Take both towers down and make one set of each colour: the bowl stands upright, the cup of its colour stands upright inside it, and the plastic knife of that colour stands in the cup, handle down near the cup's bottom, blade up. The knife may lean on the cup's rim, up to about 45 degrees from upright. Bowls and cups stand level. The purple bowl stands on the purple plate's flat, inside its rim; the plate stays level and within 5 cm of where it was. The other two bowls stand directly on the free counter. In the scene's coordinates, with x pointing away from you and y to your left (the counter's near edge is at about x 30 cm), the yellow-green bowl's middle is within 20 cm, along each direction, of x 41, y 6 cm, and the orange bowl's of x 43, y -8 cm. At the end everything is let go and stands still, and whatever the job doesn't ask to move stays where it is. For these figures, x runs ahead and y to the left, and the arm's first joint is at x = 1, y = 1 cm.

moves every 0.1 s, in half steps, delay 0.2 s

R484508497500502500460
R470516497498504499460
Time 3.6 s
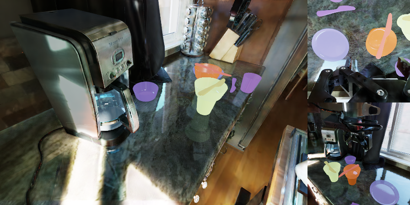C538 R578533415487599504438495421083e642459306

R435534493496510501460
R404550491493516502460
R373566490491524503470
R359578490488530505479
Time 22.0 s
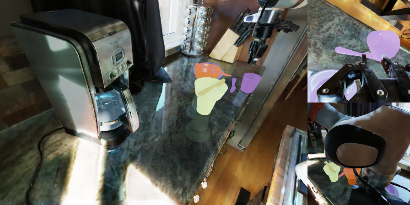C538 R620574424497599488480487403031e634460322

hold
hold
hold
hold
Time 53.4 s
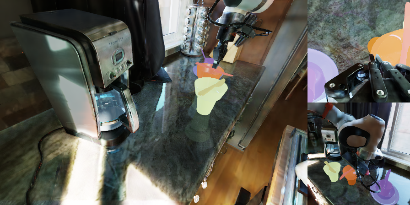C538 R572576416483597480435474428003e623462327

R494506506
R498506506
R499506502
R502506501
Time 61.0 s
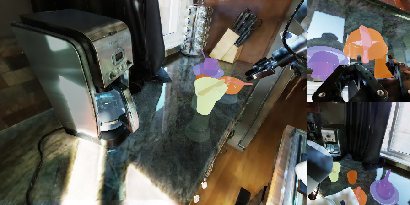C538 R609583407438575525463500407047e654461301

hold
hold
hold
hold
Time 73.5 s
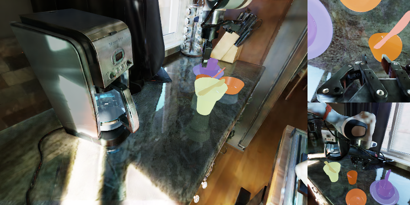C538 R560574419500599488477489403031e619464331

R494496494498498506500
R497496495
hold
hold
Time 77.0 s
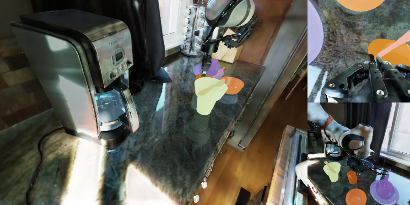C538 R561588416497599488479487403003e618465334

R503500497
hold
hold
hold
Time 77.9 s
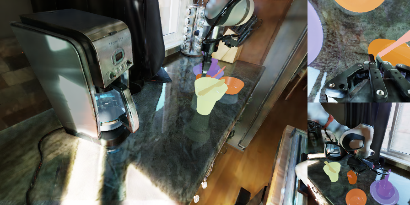C538 R561586416498599486479486403003e618465333

R593370512
R627410514
R652450518
R656494517
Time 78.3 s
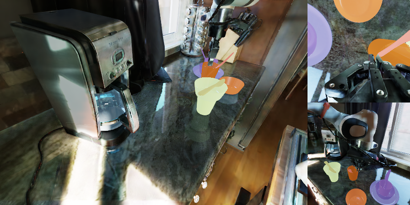C538 R571569418498599486477486404003e623462327

R655524512
R624532505503494499497
R595530504504494499497
R556518503507492498497
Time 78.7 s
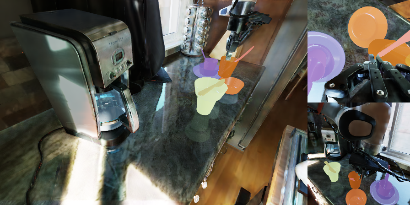C538 R590568421496599484477484404003e627461324

R529508503509494499497
R514502502509494497497
R511498504509494497497
R511498504509494497497
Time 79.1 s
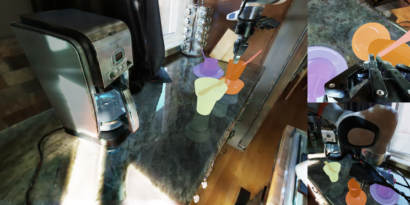C538 R598571421496598483477482404003e629461324

R511498504509494497497
R509498499509494499497
R508498496504496499497
R506496495
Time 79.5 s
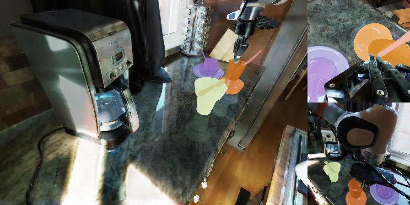C538 R599571422497599485478485404003e629461324

R504498499
hold
hold
hold
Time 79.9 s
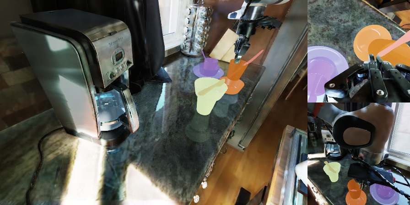C538 R599571421497599487480487403003e629460322

hold
hold
hold
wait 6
R499498504
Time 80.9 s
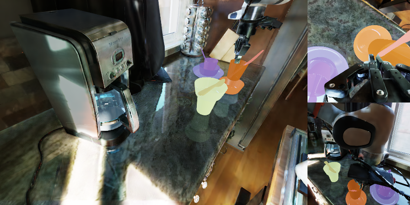C538 R600571421497599487480486403003e629460322

R499498504
R499498504
hold
hold
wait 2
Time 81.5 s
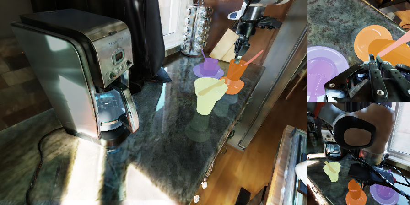C538 R599571422497599487480487403003e629460323

hold
R500516500
R501532503
R501554503
R502570501
R501572496
R502566494
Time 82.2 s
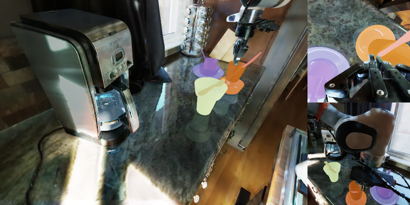C538 R600576423498599487479487403003e628461326

R500550492
R499538491
R499524491
R497512491
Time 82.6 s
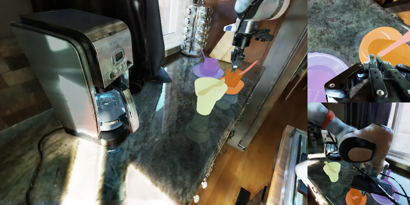C538 R600585423499599486479486403003e627462330

R497506491503500503523
R497502491503500503523
R497500489501500503521
R497500489501500503512
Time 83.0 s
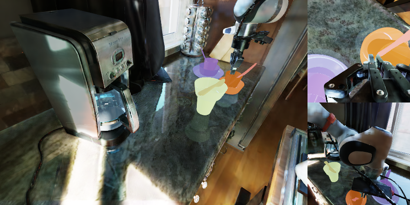C538 R600587424499599487479487403009e626463331

R497500489
R497498491
R499496491
R498494493
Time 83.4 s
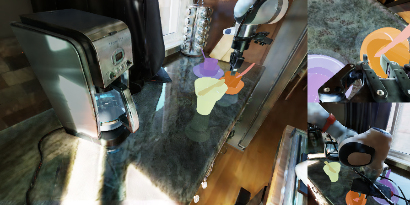C538 R600588423498599487480487403026e627463330

R499494496
hold
hold
hold
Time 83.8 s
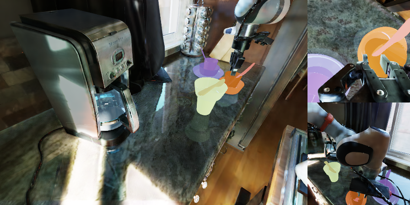C538 R600586422498599487480487403026e627462329

hold
hold
hold
hold
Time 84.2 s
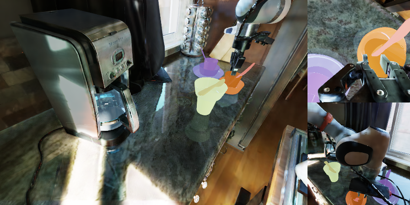C538 R600587422498599487480487403026e627462329

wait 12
R499500504
R499498504
R500480506
R500462508
R488432498497500501505
R478406483496500501505
R443396449491502501500
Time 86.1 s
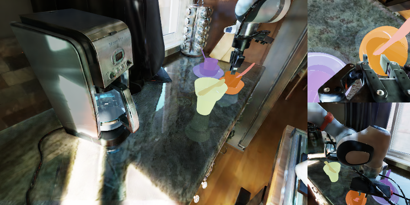C538 R599585423497599488480488403027e627462328

R410398420489502501500
R382414394487504500500
R369432382485504500500
R366448377485504500500
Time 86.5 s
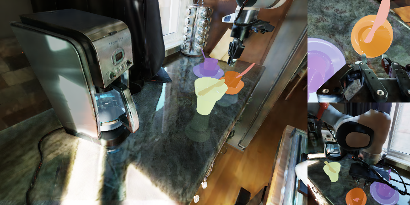C538 R588571417495599484482484403031e628461323

R373460377485506500500
R385468385486506498500
R395474392489506496500
R422478415491506495500
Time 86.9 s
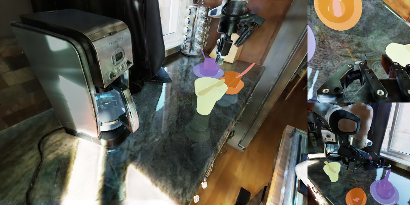C538 R566565401493597478483477404031e627460318

R443482434493506496500
R475484459495506496500
R495486475495506496500
R507486483495506494500
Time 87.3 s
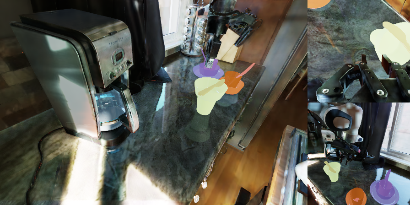C538 R554564391493597476483475405031e625459316

R509488486497506495500
R508488488497506495500
R510488488497506495500
R508488488497506495500
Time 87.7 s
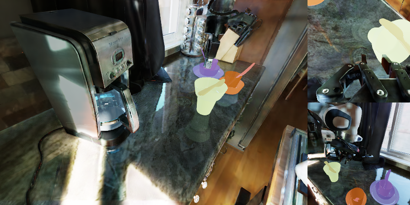C538 R553564390493597475482474405031e625459316

R507490492
R506494495
R504498499
R504502501
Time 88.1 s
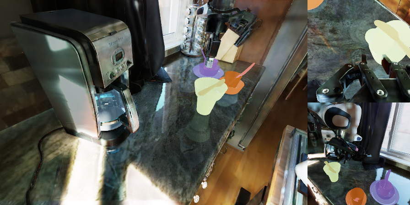C538 R554562389494596474480473406031e626459315

R504504501
R504504501
R504504501
R502504501
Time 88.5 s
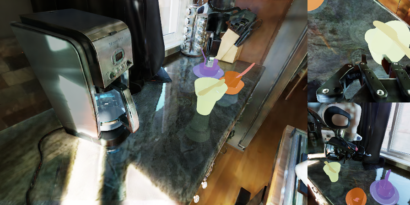C538 R554562389494596474479473406031e626459315

R502504501
R502504501
R502504501
R502504501
R501504503
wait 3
R504516495
R510532488
R511552485
R507564483
R503564484
